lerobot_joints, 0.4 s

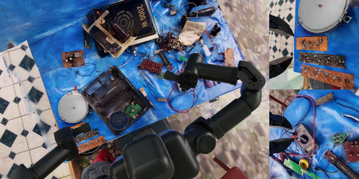R joints 70 -98 -50 -127 -105 78 -28, 211 -389 107, -10 -14 -98, 65 -76 4, 24. L joints -131 60 -163 -141 23 62 -35, 290 375 111, 3 27 -96, -99 13 1, 59. Camera 245 -57 1401, 7 -4 -100, -49 -87 0
{"right_j1.pos": 70.2, "right_j2.pos": -98.4, "right_j3.pos": -50.1, "right_j4.pos": -127.1, "right_j5.pos": -105.1, "right_j6.pos": 77.8, "right_j7.pos": -28.1, "right_grip.pos": 26, "left_j1.pos": -131.5, "left_j2.pos": 59.9, "left_j3.pos": -163.2, "left_j4.pos": -141.1, "left_j5.pos": 23.3, "left_j6.pos": 62.0, "left_j7.pos": -35.3, "left_grip.pos": 62}

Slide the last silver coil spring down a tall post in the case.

{"right_j1.pos": 71.0, "right_j2.pos": -107.7, "right_j3.pos": -41.1, "right_j4.pos": -114.4, "right_j5.pos": -119.5, "right_j6.pos": 74.9, "right_j7.pos": -42.6, "right_grip.pos": 26, "left_j1.pos": -131.5, "left_j2.pos": 59.9, "left_j3.pos": -163.2, "left_j4.pos": -141.1, "left_j5.pos": 23.3, "left_j6.pos": 62.0, "left_j7.pos": -35.3, "left_grip.pos": 61}
